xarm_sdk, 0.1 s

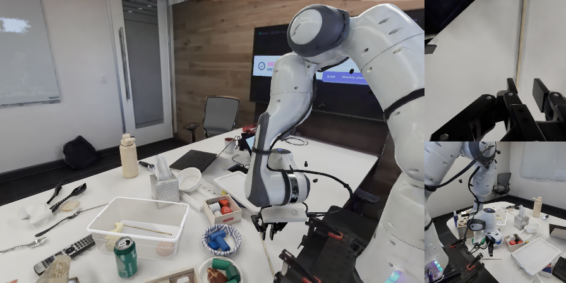R 331 -58 64, -1 0 -100, 70 72 -1, 26. Camera 79 545 657, 63 -70 -35, -74 -68 3
arm.set_servo_cartesian([331.1, -57.9, 63.6, -179.5, -0.2, 135.7])
arm.set_gripper_position(245)

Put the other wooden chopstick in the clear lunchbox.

arm.set_servo_cartesian([333.7, -57.6, 62.5, -179.8, -0.5, 134.5])
arm.set_gripper_position(239)
